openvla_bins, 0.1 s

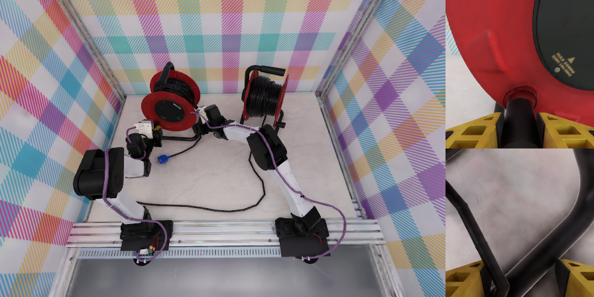R -122 -119 1041, -61 -13 78, 72 -50 48, 51. L -314 -94 921, 7 -73 68, 100 6 -4, 27. Camera 858, -1 -50 -86

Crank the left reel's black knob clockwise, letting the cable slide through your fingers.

128 128 128 128 128 128 135 128 128 128 128 128 128 35
